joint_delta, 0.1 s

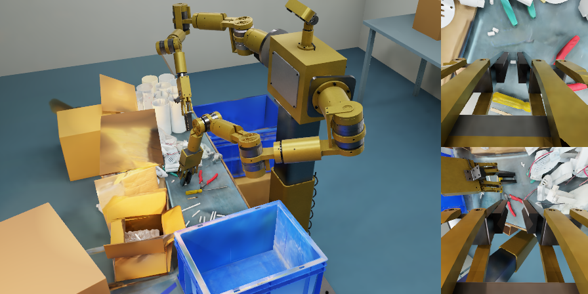R joints -10 30 13 -106 100 65 58, 376 -208 200, 6 57 -82, 1 -82 -57, 23. L joints 12 101 11 -47 -86 57 2, 446 -66 19, 9 -33 -94, -97 -24 -1, 14. Camera 862 1537 1330, -28 -78 -56, -94 34 0

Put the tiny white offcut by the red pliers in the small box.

R500500500500500500500501 L500500500500500500500486
